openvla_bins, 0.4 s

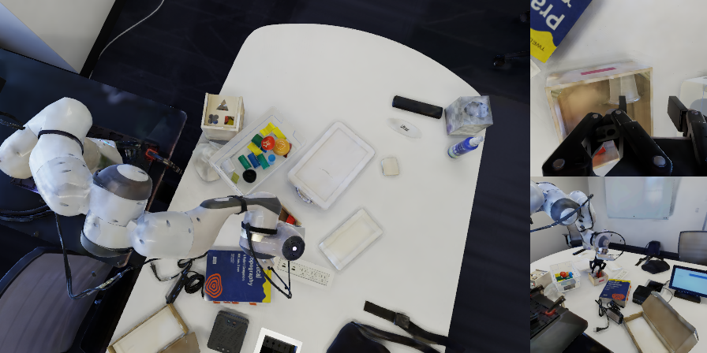R -3 169 1309, -23 -8 97, -58 -79 -20, 49. Camera 1423, 0 -19 -98

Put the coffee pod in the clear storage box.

131 136 136 130 127 122 145
